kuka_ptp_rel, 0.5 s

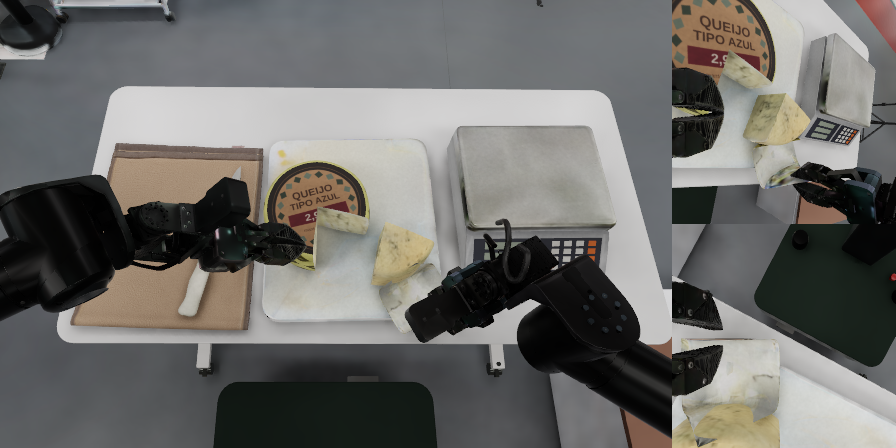R joints -24 -61 48 -131 28 28 85, 311 -197 95, -5 14 -99, 87 49 3, 17. L joints -65 65 -77 -124 56 36 -22, 401 49 186, 17 -72 -67, -97 -23 0, 0. Camera 170 -9 866, 37 0 -93, 2 -100 1

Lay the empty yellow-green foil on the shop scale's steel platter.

R: PTP_REL {A1 -0.58, A2 0.91, A3 0.38, A4 1.59, A5 -0.50, A6 -0.50, A7 0.63}
R: GRIP(0.0)
